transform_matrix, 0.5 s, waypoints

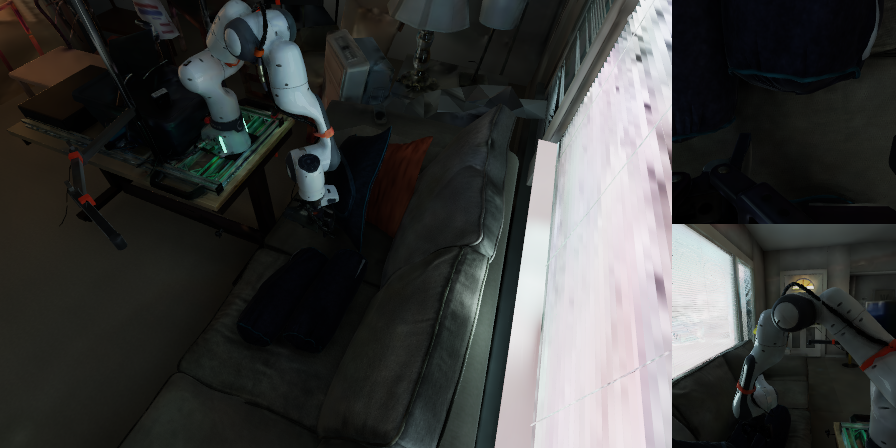R 479 -199 356, 0 0 -100, -100 9 0, 88. Camera 914 -950 1449, -27 58 -77, 91 42 0
matrix: -0.095 -0.996 0.002 0.479 -0.995 0.095 0.005 -0.199 -0.005 -0.001 -1.000 0.356; gripper: 0.088

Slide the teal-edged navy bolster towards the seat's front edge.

matrix: -0.126 -0.992 -0.001 0.493 -0.992 0.126 -0.002 -0.195 0.002 0.001 -1.000 0.283
